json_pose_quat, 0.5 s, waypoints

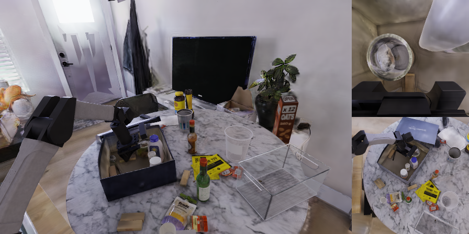R 462 192 24, 25 -6 -97, -59 -80 -11, 44. Camera 131 -427 554, 67 58 -45, 63 -78 -6
{"arm": {"position": [0.462, 0.192, 0.024], "rotation": [0.013, -0.940, 0.318, -0.126], "gripper": 0.044}}

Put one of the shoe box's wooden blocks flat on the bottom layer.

{"arm": {"position": [0.461, 0.191, 0.021], "rotation": [0.008, -0.938, 0.321, -0.129], "gripper": 0.043}}
